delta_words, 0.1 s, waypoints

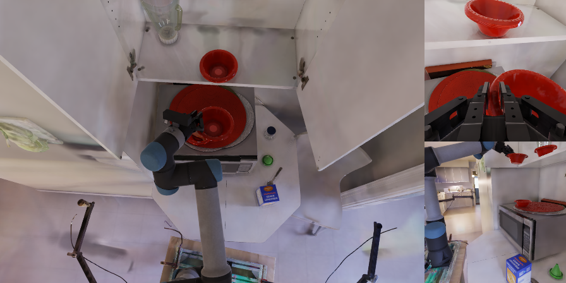R -59 875 447, 41 51 76, 91 -16 -38, 15. Camera 1596, 0 93 36, 100 0 0

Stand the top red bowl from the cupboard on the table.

R left 9 down 113 near 58 cw 9 tipright 2 open 1
